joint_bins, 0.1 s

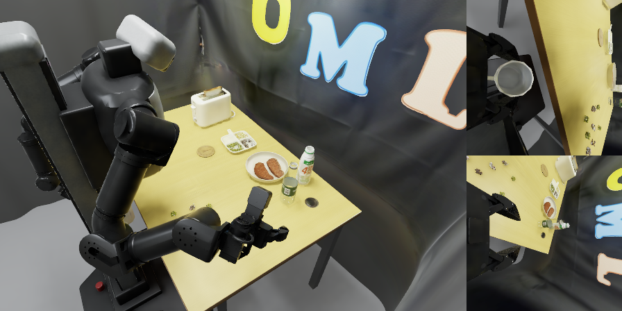R joints 33 -9 -60 -139 -2 42 77, 269 -447 239, 75 30 -59, 39 -92 3, 70. L joints 63 9 -12 -68 -12 -43 10, -94 150 -88, 66 -24 -71, -34 -94 0, 80. Camera -121 -832 962, 41 64 -65, 85 -53 0

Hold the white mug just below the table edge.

133 125 128 128 119 128 120 79 127 135 117 124 134 133 137 106
